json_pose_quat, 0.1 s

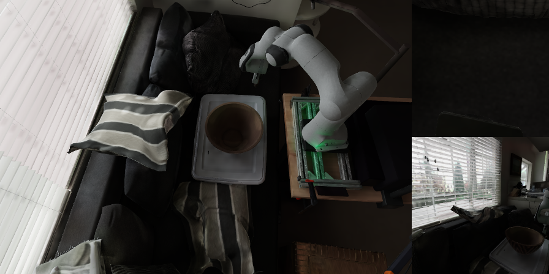R 255 -541 156, 2 -4 -100, -19 -98 4, 34. Camera 502 634 1547, 4 -45 -89, -100 -7 -1
{"arm": {"position": [0.255, -0.541, 0.156], "rotation": [0.020, 0.995, -0.096, 0.013], "gripper": 0.034}}

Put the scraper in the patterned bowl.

{"arm": {"position": [0.261, -0.508, 0.222], "rotation": [0.017, 0.989, -0.147, 0.009], "gripper": 0.026}}
